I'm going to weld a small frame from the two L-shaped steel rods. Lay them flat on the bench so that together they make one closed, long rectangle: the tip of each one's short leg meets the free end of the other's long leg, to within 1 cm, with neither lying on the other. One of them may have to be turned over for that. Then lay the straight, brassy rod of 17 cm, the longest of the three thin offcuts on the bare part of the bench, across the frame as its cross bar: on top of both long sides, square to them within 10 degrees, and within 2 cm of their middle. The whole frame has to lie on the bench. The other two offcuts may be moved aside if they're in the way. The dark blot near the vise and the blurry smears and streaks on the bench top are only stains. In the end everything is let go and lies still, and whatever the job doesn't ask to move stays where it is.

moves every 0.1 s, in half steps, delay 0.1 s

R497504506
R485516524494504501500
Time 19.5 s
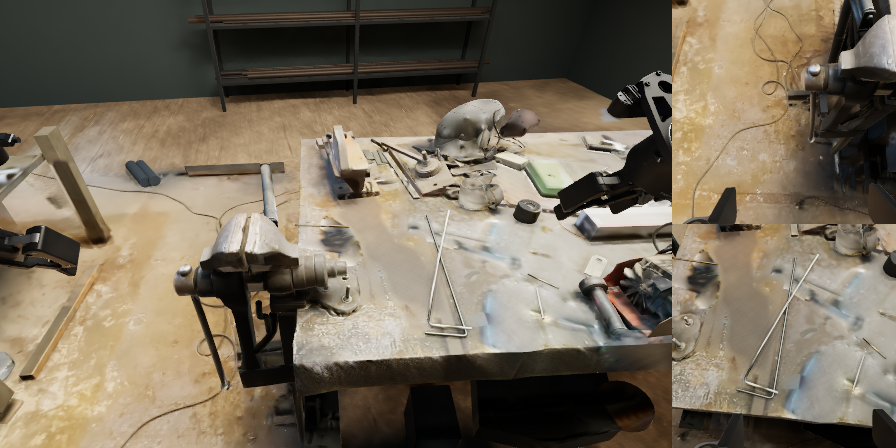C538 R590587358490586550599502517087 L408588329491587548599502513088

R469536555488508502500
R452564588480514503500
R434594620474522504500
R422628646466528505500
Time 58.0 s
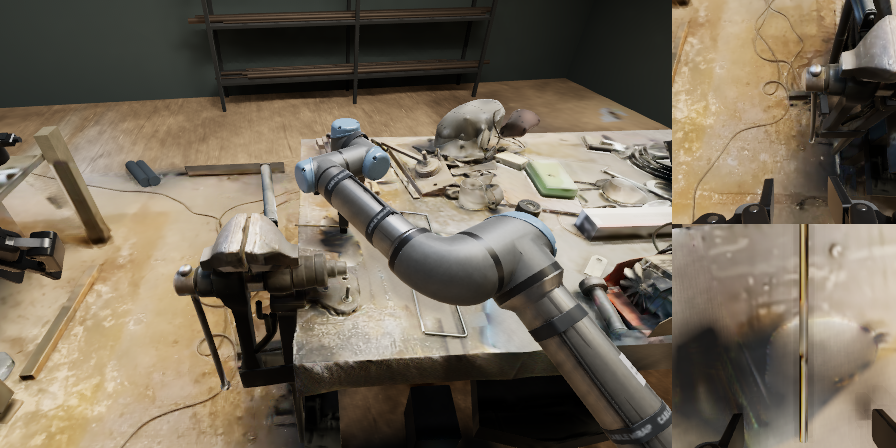C538 R506683469500600499503501600087 L408588329491587548599503514040

R500492500
R500494500500502500460
R500496500500502500460
R500498500500500500460
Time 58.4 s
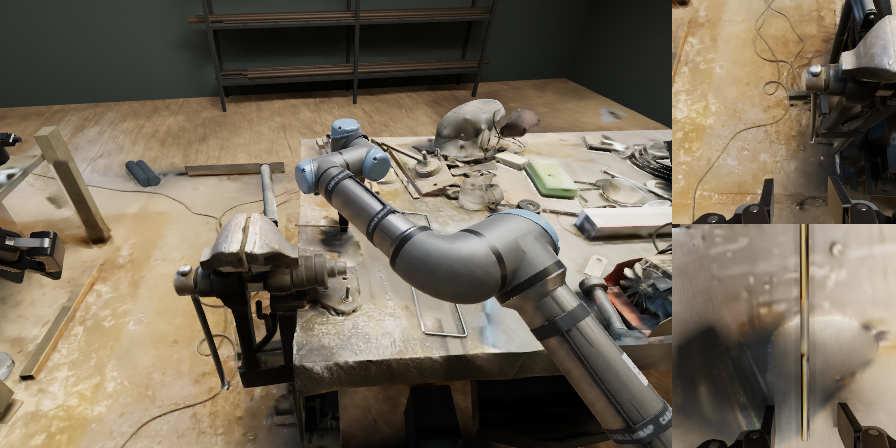C538 R506682469500600500504500600047 L408588329491587548599503514040

R500500500500500500460
R500500500500500500463
R500500500500500500478
R500502500500500500490
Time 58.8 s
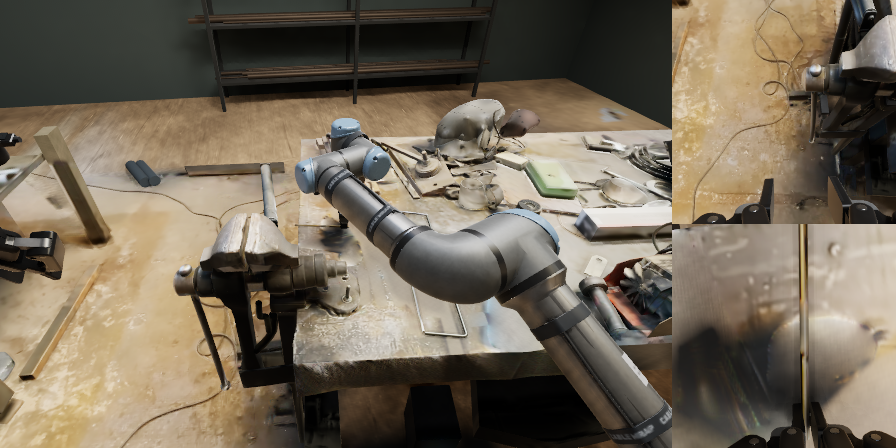C538 R506682469500600500505500600007 L408588329491587548599503514040

R500502500500500500493
R500490500500500500494
R500478500500500500494
R500472500500500500494
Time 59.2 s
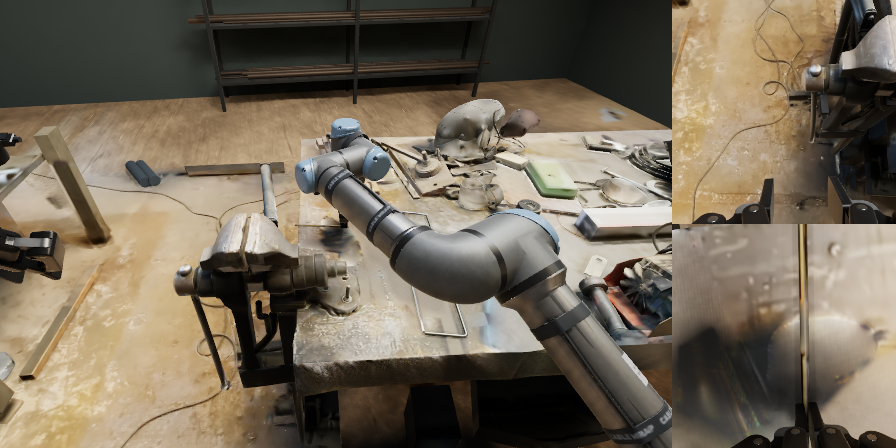C538 R506681469500600500505500600006 L408588329491587548599503514040

R500474500
R500482500
R500490500
R500494500
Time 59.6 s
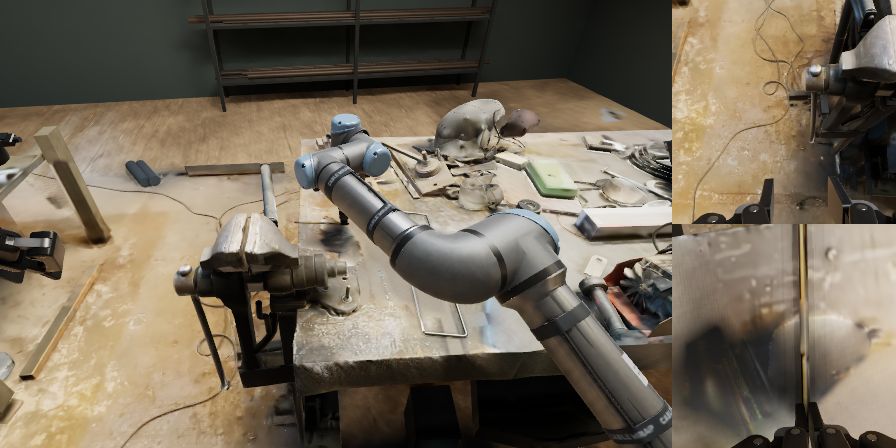C538 R506678469500600500505500600006 L408588329491587548599503514040

hold
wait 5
R504500499
R518496499
R540492496
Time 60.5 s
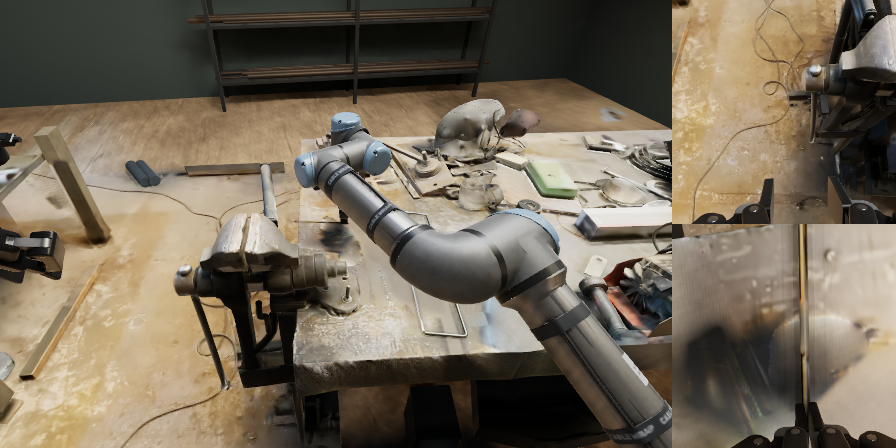C538 R506678469500600500505500600005 L408588329491587548599503514040

R568488495500498500494
R597484488
R624480479
R650478463500496500494
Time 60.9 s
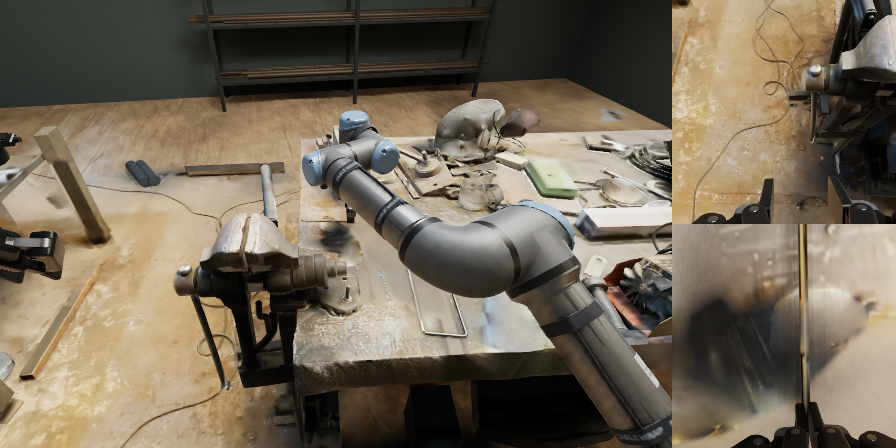C538 R515676468500600500504500600005 L408588329491587548599503514040

R670478446
R686480428
R695486408498496500494
R701490389
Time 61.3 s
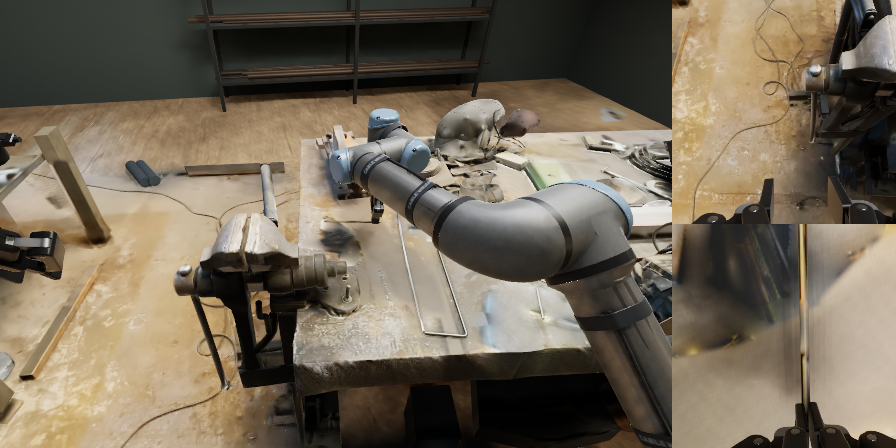C538 R532673463500600500503500600005 L408588329491587548599503514040

R698496373500496500494
R691502362
R678506356500496500494
R660510358
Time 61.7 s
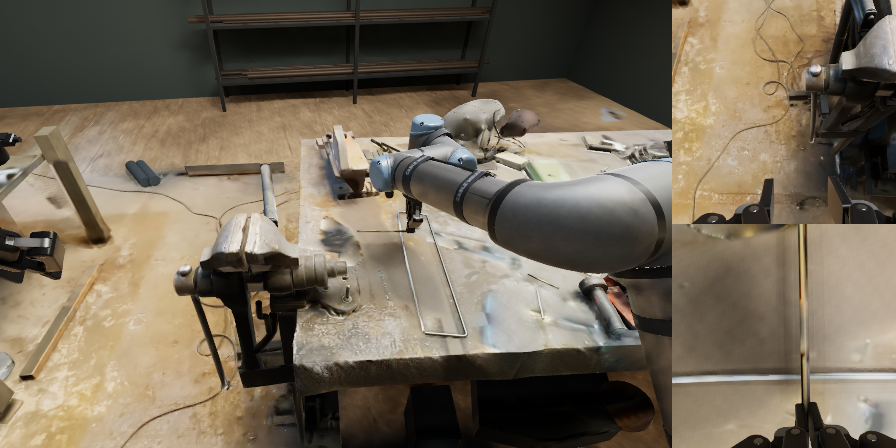C538 R556672449499600500501500600005 L408588329491587548599503514040

R639512367
R611512385
R581512414
R552510442
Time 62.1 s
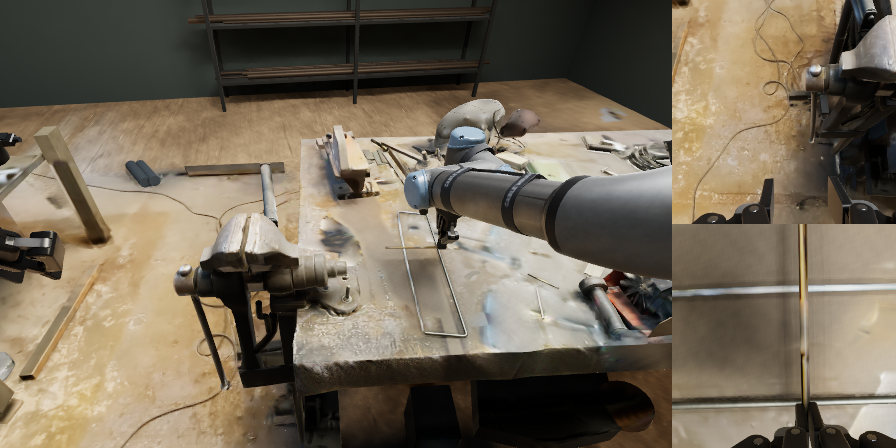C538 R574673431500600500500500600005 L408588330491587548599503514040

R530506468
R516504482
R509504491
R505502495
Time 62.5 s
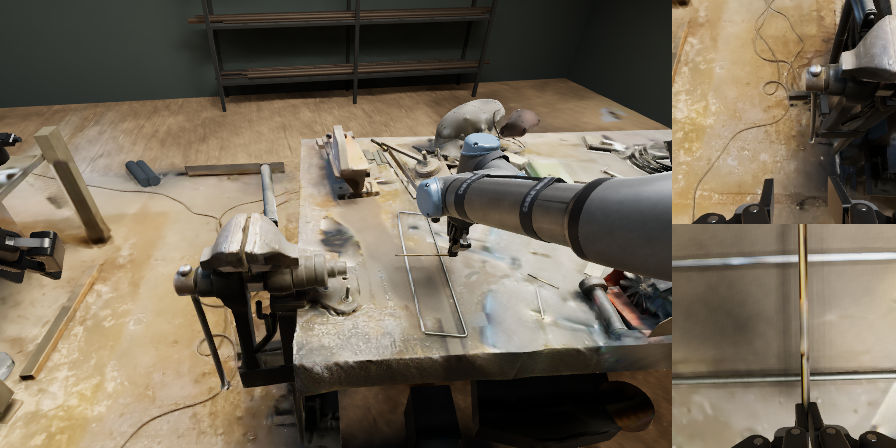C538 R578673428500600500500500600005 L408588330491587548599503514040

R504502497
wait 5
R500512502500498500494
R500534502
R500546502
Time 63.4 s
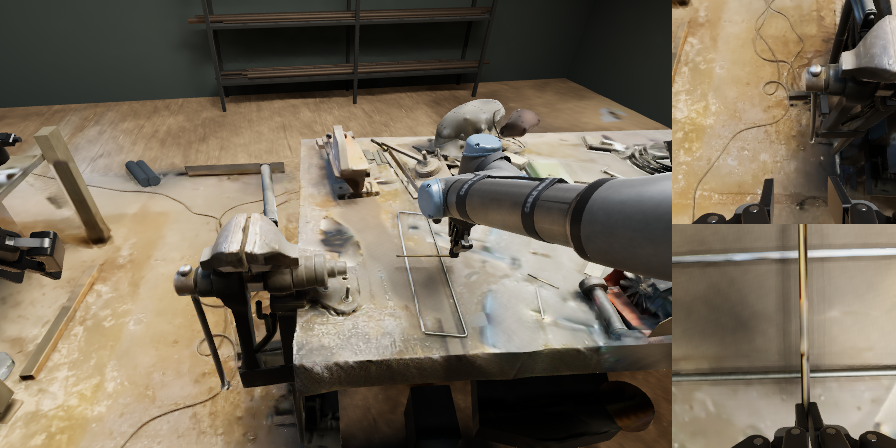C538 R578674427499600500500500600005 L408588330491587548599503514040

R500544500
R500532500
R500520500
R500512500
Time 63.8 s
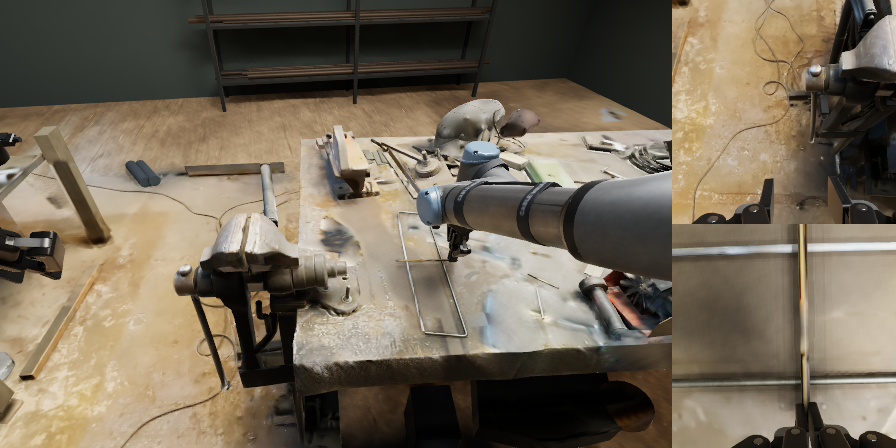C538 R578678428499600500499500600005 L408588330491587548599503514040

R500508500
R500506498
R500504498
hold
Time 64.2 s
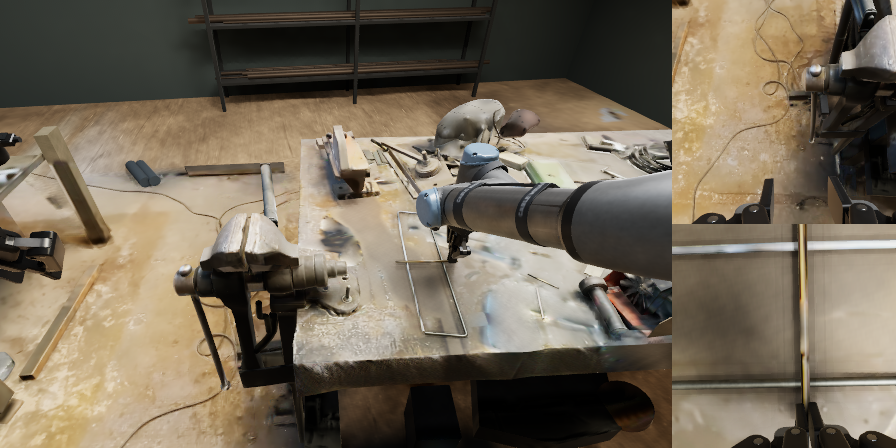C538 R578679428499600500499500600005 L408588330491587548599503514040

hold
hold
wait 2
R500498500500498500540
R500498500500498500540
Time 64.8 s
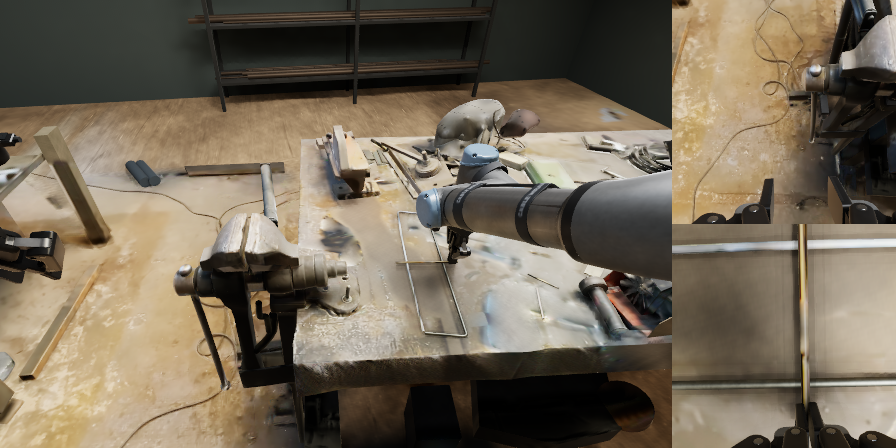C538 R578680427500600500499500600005 L408588330491587548599503514040

R500498500500498500540
R500498500500500500540
R500486502500500500540
R500474502500500500540
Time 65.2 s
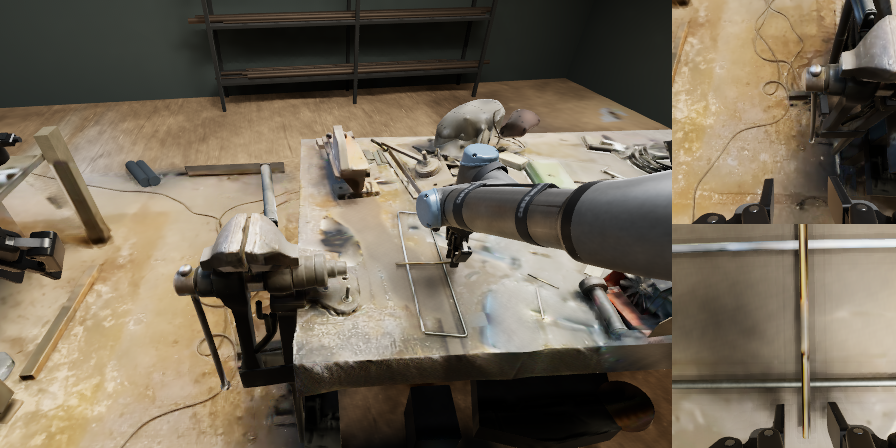C538 R578680427500600500499500600039 L408588330491587548599503514040

R498462502500500500540
R498454502500500500540
R500450502500500500533
R500448502502500500519
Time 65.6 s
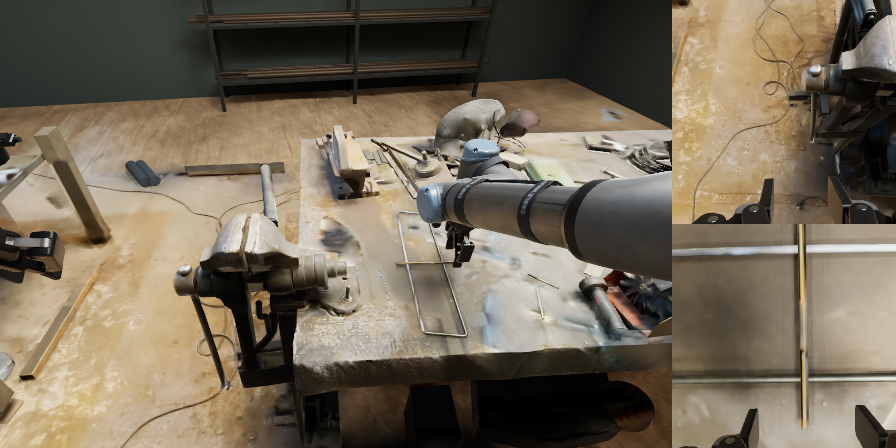C538 R578675427500600499499501600082 L408588330491587548599503514040

R500448502502500500505
R500454500
R500466500
R500478500
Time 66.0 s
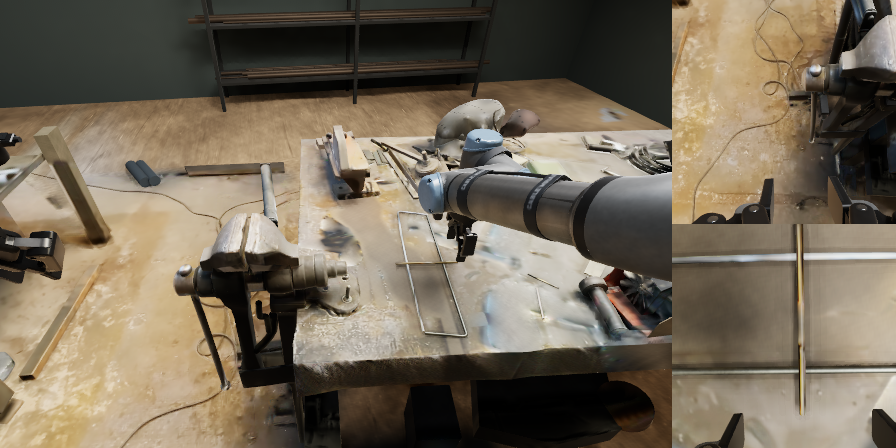C538 R578670427500600500498500600087 L408588330491587548599503514040

R500486502
R498492502
R498496502
hold
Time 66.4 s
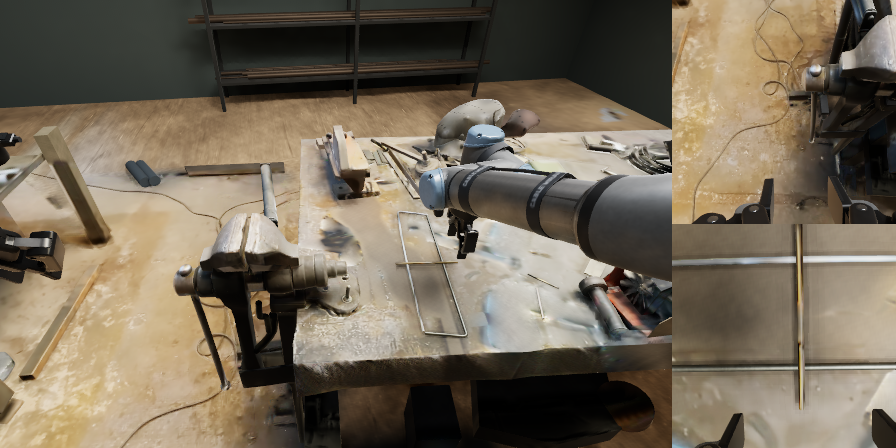C538 R578668427500600500498500600087 L408588330491587548599503514040

hold
hold
hold
hold
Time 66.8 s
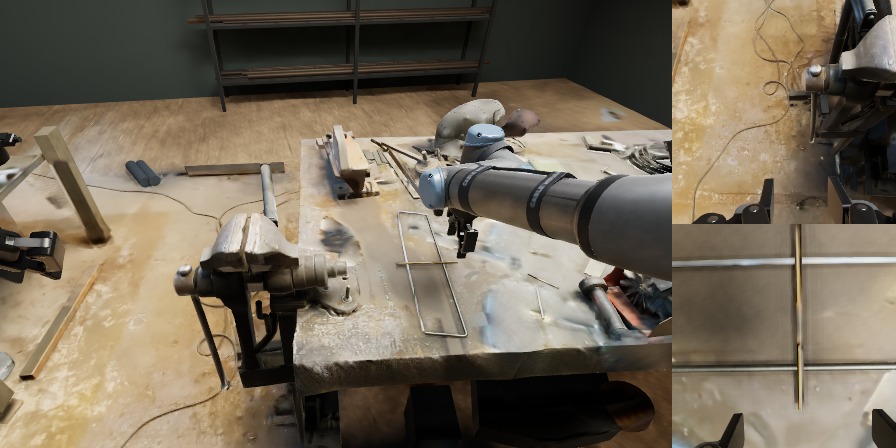C538 R578668427500600500499500600087 L408588330491587548599503514040

hold
hold
hold
hold
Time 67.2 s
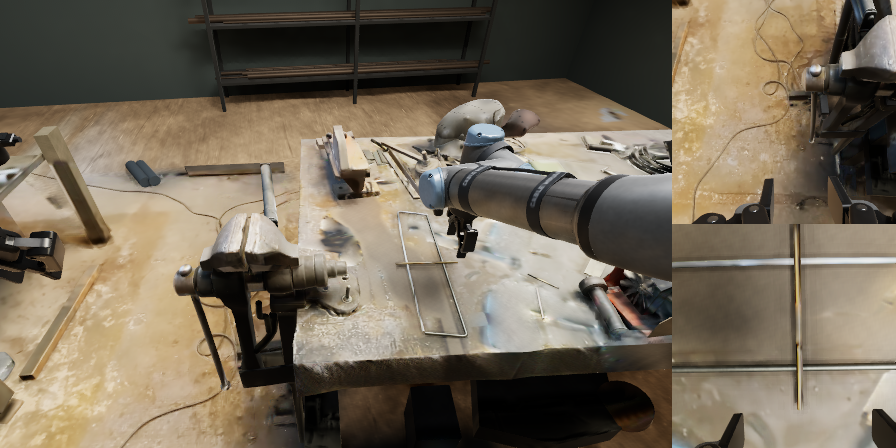C538 R578668428500600500499500600087 L408588330491587548599503514040

hold
hold
hold
hold
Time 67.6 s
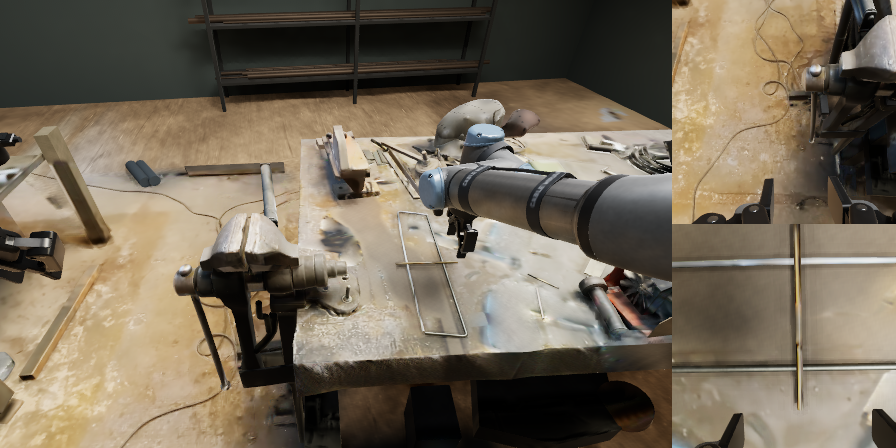C538 R578668428500600500499500600087 L408588330491587548599503514040

done
